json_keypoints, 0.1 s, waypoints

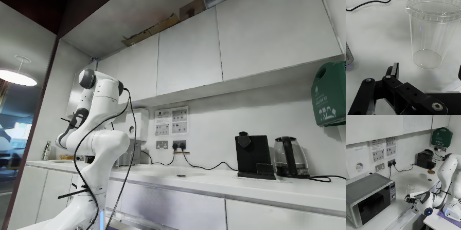R 305 326 475, 81 -46 -37, -51 -86 -3, 88. Camera -365 -583 530, 83 49 26, 50 -86 2
{"arm": {"points": [208.4, 381.8, 519.4, 332.3, 372.8, 476.3, 277.8, 280.1, 473.1]}}

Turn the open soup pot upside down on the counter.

{"arm": {"points": [217.1, 368.0, 511.8, 340.4, 354.3, 468.2, 283.5, 263.0, 468.8]}}
